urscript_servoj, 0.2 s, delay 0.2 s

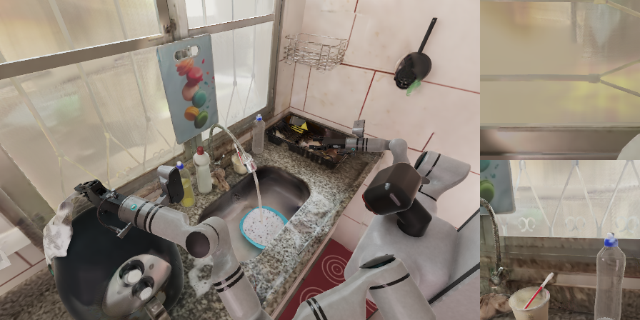R joints 2 111 -42 -122 -110 -77 150, 421 -327 195, 93 25 -27, 26 -97 -1, 64. L joints -34 -61 75 80 155 44 -126, 596 527 429, 94 34 -1, 0 0 -100, 8. Camera 84 559 819, 52 -57 -63, -74 -67 0
servoj([0.0320, 1.9299, -0.7356, -2.1254, -1.9270, -1.3446, 2.6210]) # right
rq_move(0) # right
servoj([-0.5851, -1.0732, 1.3132, 1.3901, 2.6969, 0.7684, -2.2031]) # left
rq_move(223) # left

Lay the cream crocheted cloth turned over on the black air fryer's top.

servoj([-0.4191, -1.0639, 1.2014, 1.7102, 2.6899, 0.9805, -2.2664]) # left
rq_move(255) # left
